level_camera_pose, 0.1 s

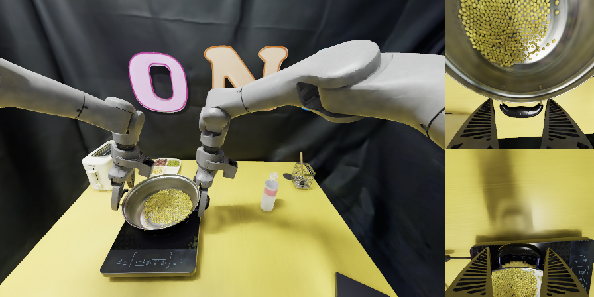R -53 528 492, -12 99 0, -4 0 -100, 107. L -364 529 508, -27 96 2, -5 0 -100, 106. Base. Camera 654, 2 50 86, 100 -4 0
R487632373488599500496500400107 L409632377473596502495500400106 B500500500

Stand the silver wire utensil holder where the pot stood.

R487629373488599500497500400108 L410629377473596502495500400108
